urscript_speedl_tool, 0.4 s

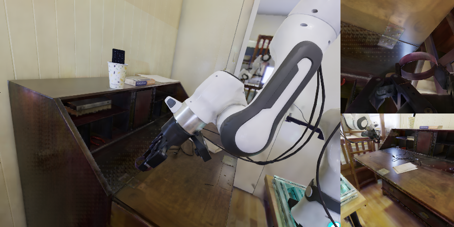R -27 308 427, -55 84 2, -4 0 -100, 55. Camera 421, 5 32 95, 99 -17 0

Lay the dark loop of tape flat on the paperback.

speedl(in_tool([-0.103, -0.192, -0.108, 0.13, -0.04, 0.18]), a=5)
rq_move(211)
